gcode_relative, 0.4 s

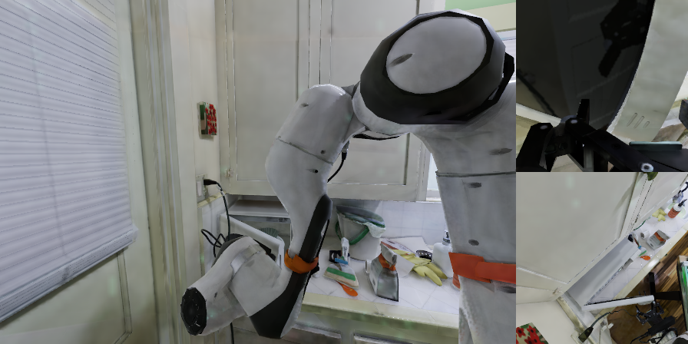R 451 62 129, 43 -78 -46, -87 -49 1, 88. Camera 17 371 552, 85 -52 -11, -52 -85 -1

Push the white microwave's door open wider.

G91 G1 X7.6 Y-9.1 Z0.0 A0.1 B-0.2 C16.7 S88.3
